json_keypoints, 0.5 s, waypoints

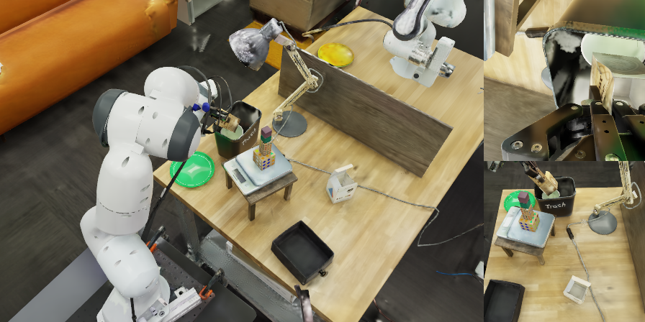R 610 182 211, 55 -26 -79, 2 95 -30, 2. Camera -133 -480 1295, 47 37 -80, 62 -78 0
{"arm": {"points": [544.2, 214.1, 305.9, 610.2, 171.8, 214.4, 610.7, 193.0, 207.7]}}

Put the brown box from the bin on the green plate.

{"arm": {"points": [527.2, 209.5, 389.5, 589.4, 169.7, 294.4, 589.2, 188.8, 288.4]}}
